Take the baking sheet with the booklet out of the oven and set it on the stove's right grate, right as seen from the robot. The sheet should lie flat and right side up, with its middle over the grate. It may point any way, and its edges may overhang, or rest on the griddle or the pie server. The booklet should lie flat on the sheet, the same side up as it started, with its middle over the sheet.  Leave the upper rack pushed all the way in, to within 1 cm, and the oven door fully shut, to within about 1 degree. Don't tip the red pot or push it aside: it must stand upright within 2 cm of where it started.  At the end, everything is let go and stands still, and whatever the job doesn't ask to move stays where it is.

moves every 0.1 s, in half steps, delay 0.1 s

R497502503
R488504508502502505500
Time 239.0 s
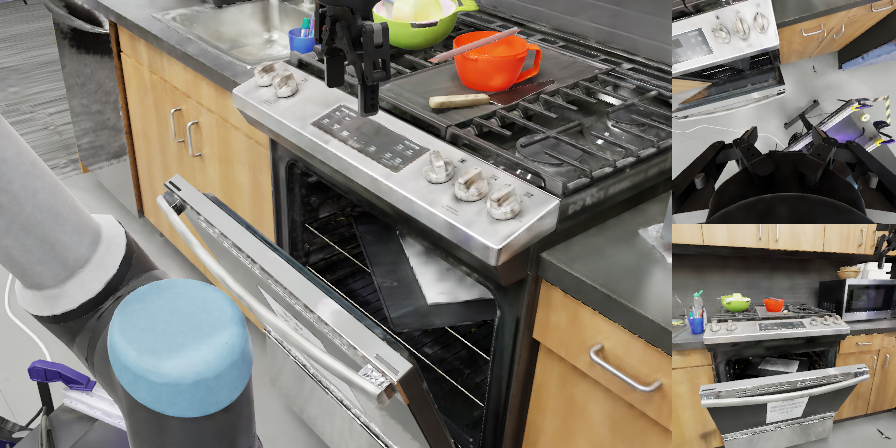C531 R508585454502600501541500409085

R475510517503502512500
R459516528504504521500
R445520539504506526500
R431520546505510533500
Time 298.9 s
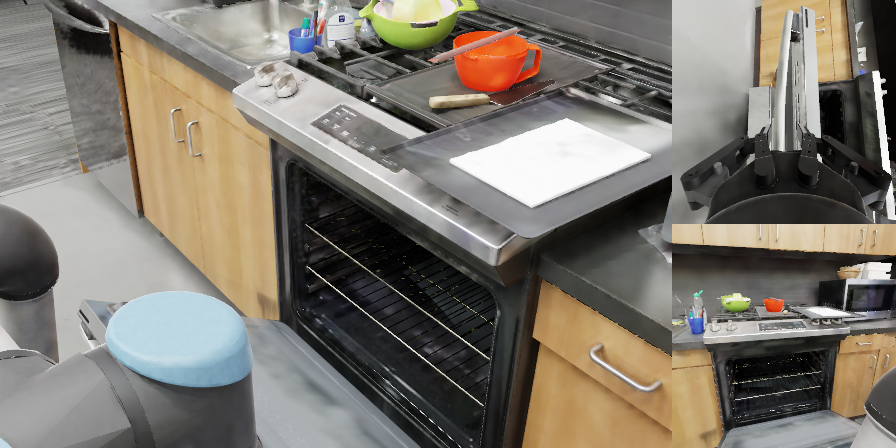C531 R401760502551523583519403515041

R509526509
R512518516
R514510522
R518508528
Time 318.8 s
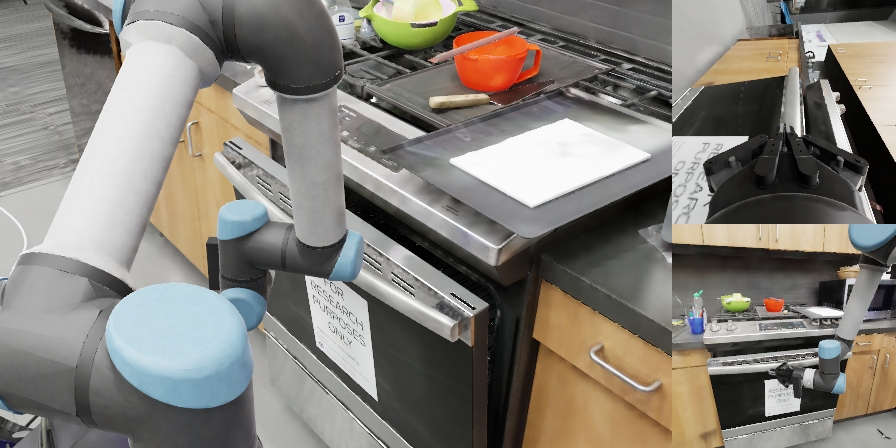C531 R470690559504509599500400509001

R522482519
R522482519
R521482516
R521482516
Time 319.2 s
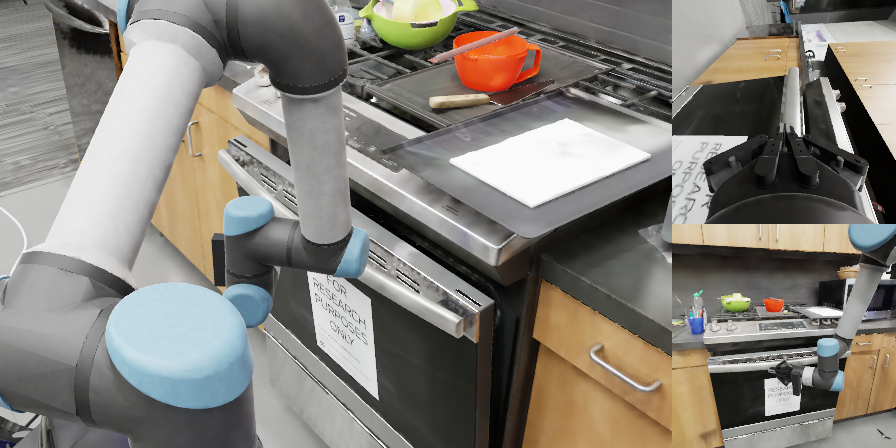C531 R472689561504509599500400509001

R521482516
R522482519
R521482516
R521482516
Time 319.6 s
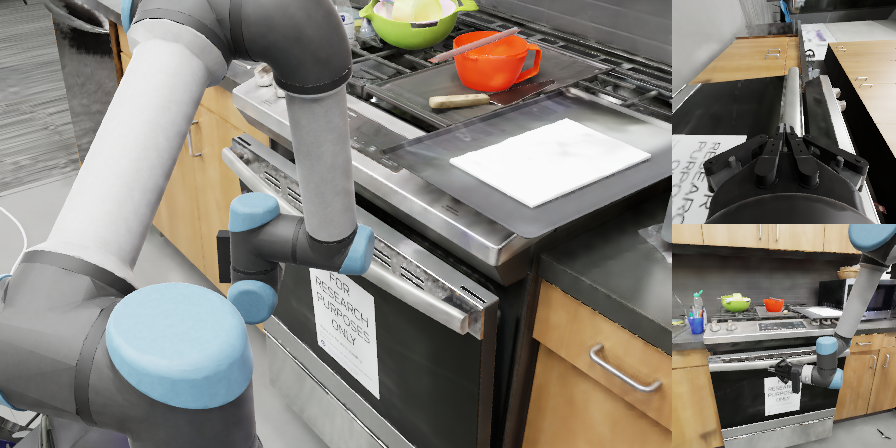C531 R474688562504509599500400509001

R521482516
R522482519
R522482519
R521482516
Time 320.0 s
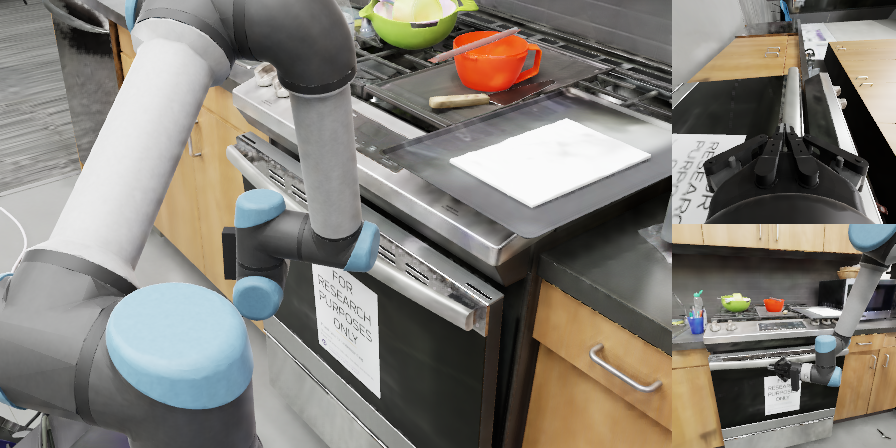C531 R476688564504509599500400509001

R521484516
R517484512
R518484514
R517486512
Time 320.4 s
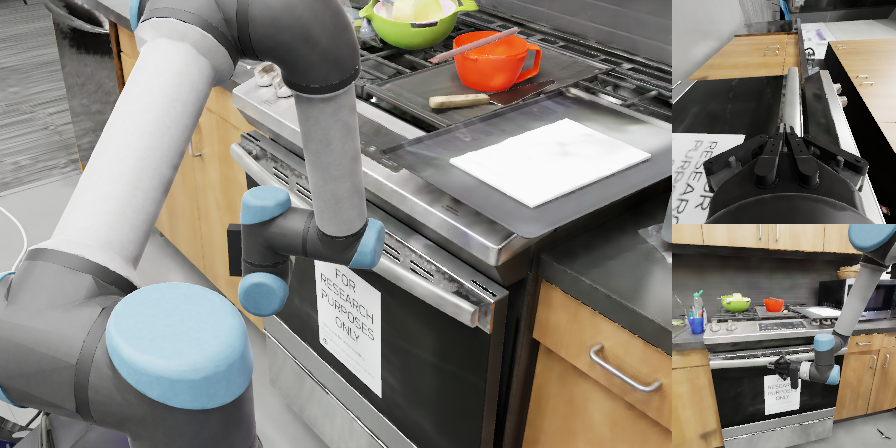C531 R478687565504509599500400509001

R516486514
R515486511
R517486512
R515486511
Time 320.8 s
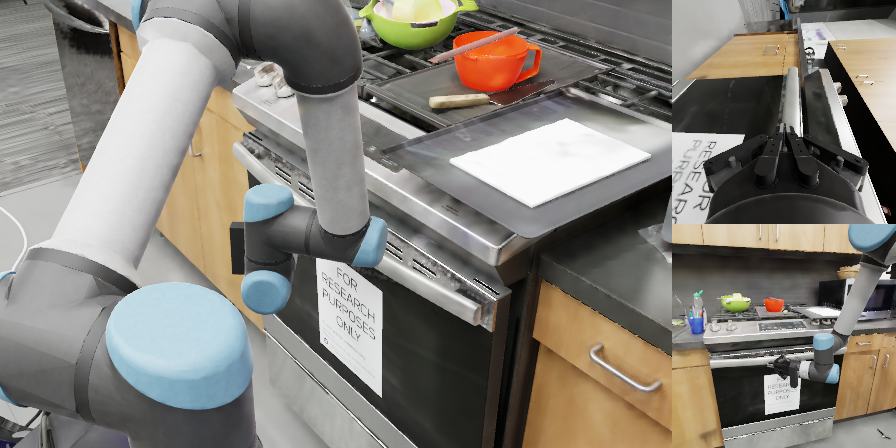C531 R479687566504509599500400509001

R515486511
R515486511
R515486511
R515486511
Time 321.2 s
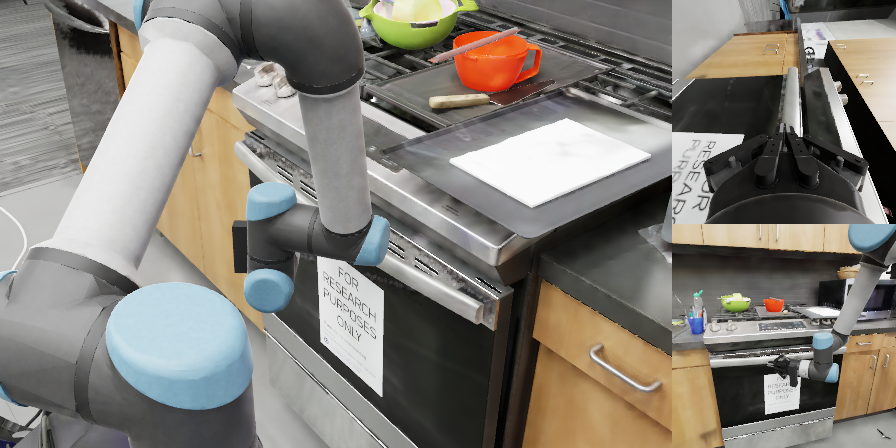C531 R480686567504509599500400509001

R513488510
R513488510
R513488510
R513488510
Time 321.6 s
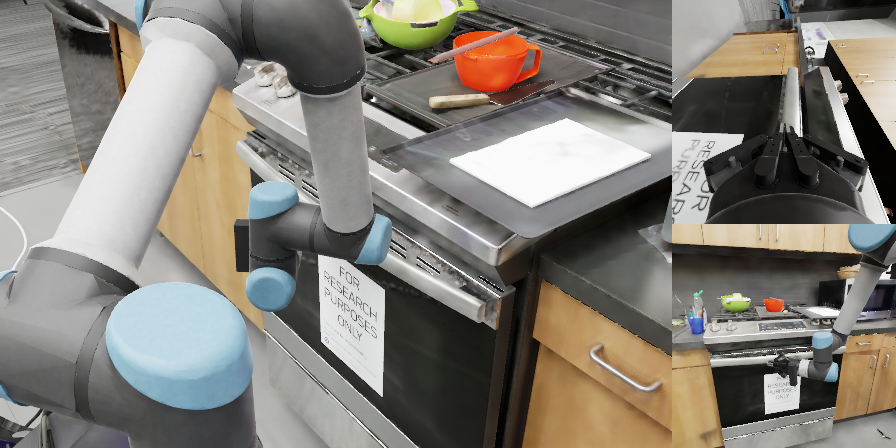C531 R480686567504509599500400509001

R513488510
R513488510
R513488510
R513488510
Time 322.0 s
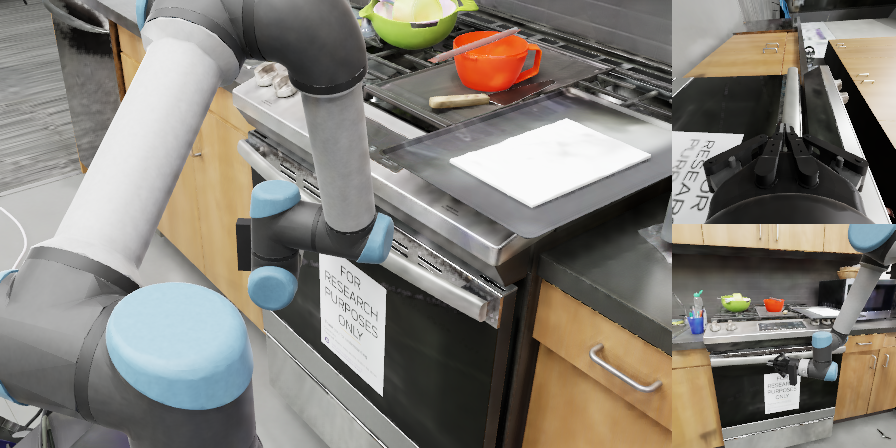C531 R481686568504509599500400509001

R512488508
R512488508
R513488510
R513488510
R511488509
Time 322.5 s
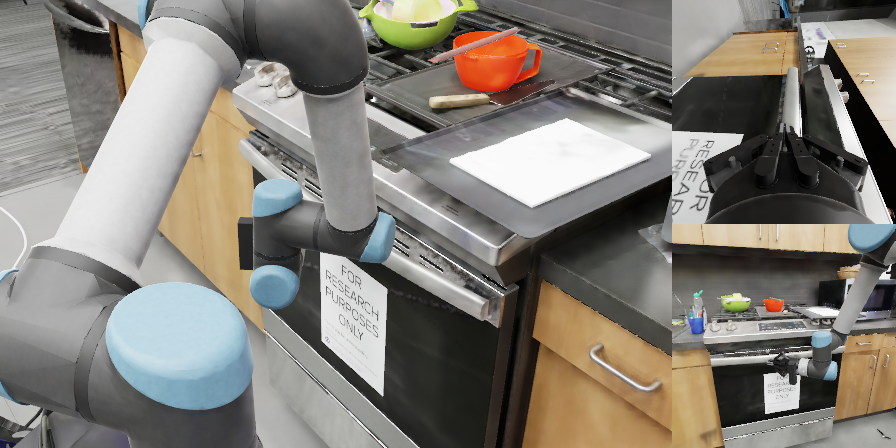C531 R482686569504509599500400509001

R510488507
R510490507
R508490506
R510488507
R510490507
R508490506
R508488506
R508490506
R508490506
R479466484500502500521
R448444459500502500521
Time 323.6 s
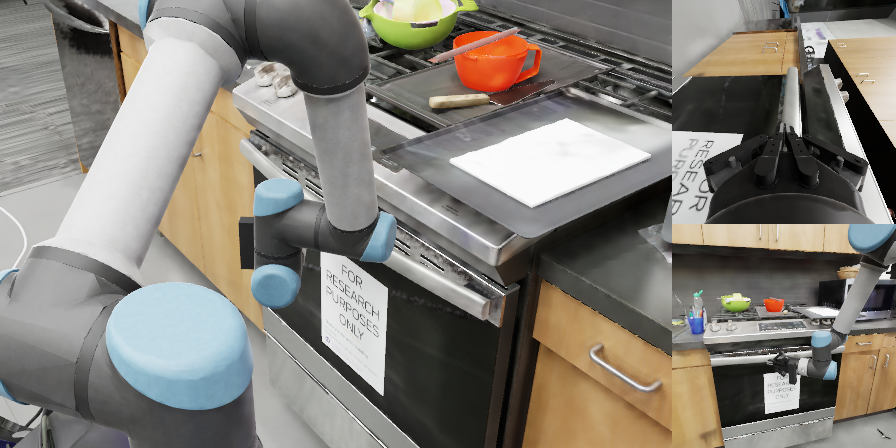C531 R482685568504509599500400509001

R430416447503502499540
R432406452503502499540
R434398455503500499540
R433398453502500501540
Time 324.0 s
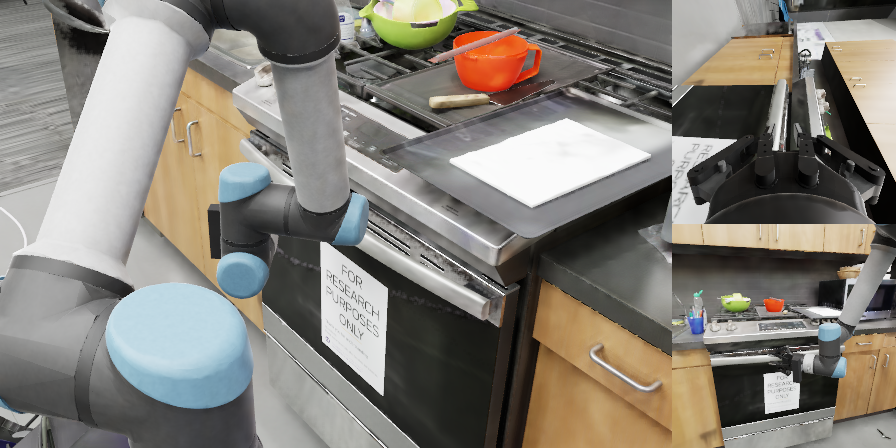C531 R472675560505509599500400509030

R458432470502500501540
R481466489502500501529
R499492502500500500516
R499494502
